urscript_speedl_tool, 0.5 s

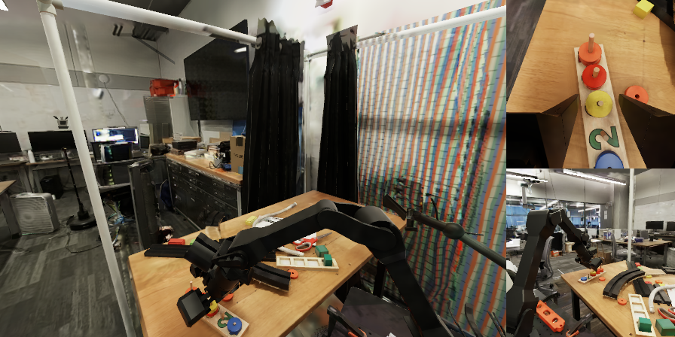R -127 470 450, -40 83 38, 69 0 72, 49. Camera 524, -1 24 97, 100 2 0

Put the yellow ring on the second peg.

speedl(in_tool([-0.009, 0.002, 0.015, -0.01, 0.01, 0.02]), a=5)
rq_move(167)
